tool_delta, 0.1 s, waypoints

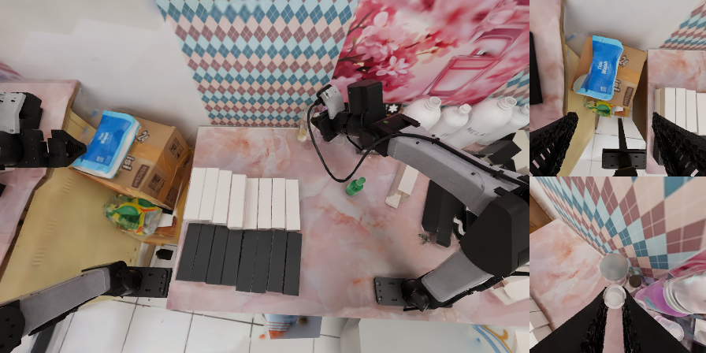R 143 557 401, -49 65 58, 77 1 64, 17. L -441 391 221, 1 87 49, 100 0 -2, 94. Camera 705, -2 93 36, 100 2 0

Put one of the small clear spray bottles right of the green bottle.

R497500479500499500485 L500500500
